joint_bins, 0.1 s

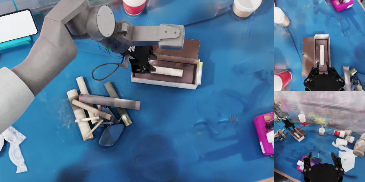R joints -53 30 79 -127 33 42 66, 265 -438 262, 76 32 -57, 38 -93 -1, 70. L joints -77 18 93 -69 -29 22 -61, 443 -53 74, -15 -47 -87, -95 30 0, 23. Camera 164 36 973, 23 -4 -97, -18 -98 0

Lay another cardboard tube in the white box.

128 128 128 128 128 128 128 255 126 132 130 120 128 133 129 80
